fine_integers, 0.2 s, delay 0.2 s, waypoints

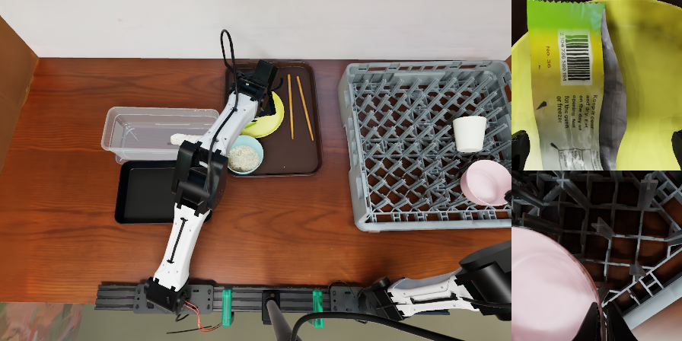R 249 -587 144, 45 -9 -89, -58 -79 -21, 4. L 547 61 40, 42 9 -90, 22 -98 1, 88. Camera 38 35 903, 34 1 -94, 1 -100 -1
24946,-58652,14354,-28196,9957,-7202,423,54748,6129,3954,-30085,-3418,-6811,8762

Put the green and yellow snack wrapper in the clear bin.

24949,-58688,14371,-28209,9950,-7206,0,55257,6777,2349,-29928,-3504,-6546,4587
